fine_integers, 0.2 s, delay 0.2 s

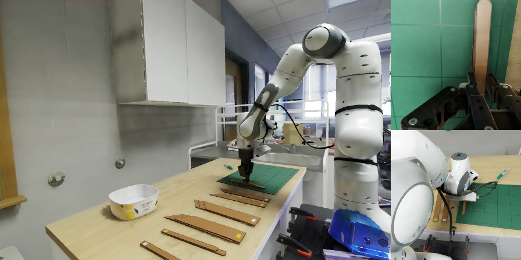R 417 -110 28, 0 1 -100, 6 100 1, 16. Camera 49 797 362, 60 -80 -7, -80 -60 -4
41727,-11033,2759,-977,-31390,-115,1619

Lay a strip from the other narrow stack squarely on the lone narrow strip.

42258,-11250,2482,-962,-31401,-19,9
